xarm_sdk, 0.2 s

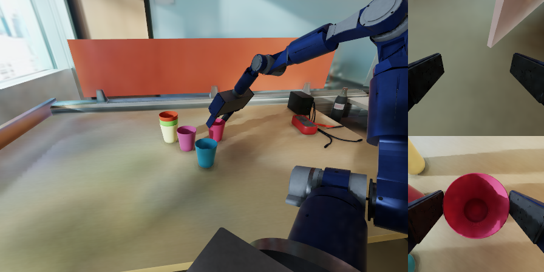R 496 -668 89, 56 -14 -82, -25 -97 -1, 77. L 567 384 -516, 74 0 -67, 0 -100 -1, 86. Base. Head -53 28. Camera 89 -41 421, 53 -70 -47, -80 -60 0
right.set_servo_cartesian([495.8, -668.4, 88.9, -179.6, -35.0, -14.8])
right.set_gripper_position(762)
left.set_servo_cartesian([566.5, 383.6, -515.8, -179.4, -47.7, -0.5])
left.set_gripper_position(850)
base.move(0.0, 0.0, 0.0)
head.move(-52.6, 28.0)

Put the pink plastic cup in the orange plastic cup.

right.set_servo_cartesian([494.8, -668.7, 91.0, -179.6, -34.7, -14.7])
right.set_gripper_position(725)
left.set_servo_cartesian([566.6, 383.7, -515.9, -179.3, -47.7, -0.7])
